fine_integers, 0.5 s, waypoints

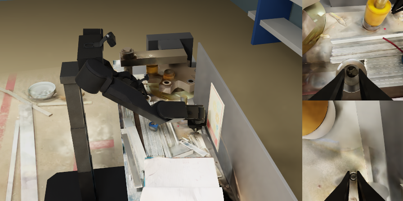R 544 -35 16, 6 31 -95, 98 -18 1, 13. L 284 189 130, 67 -6 -74, -8 -100 1, 24. Camera 68 -1545 1286, 12 82 -56, 99 -14 0
54415,-3516,1625,-22405,-18734,-3704,1265,28356,18891,12997,28965,-1088,11090,2448

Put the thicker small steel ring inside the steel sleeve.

41486,4775,13414,-21331,-17085,-6230,0,26867,21525,15809,29016,-1182,11127,2516
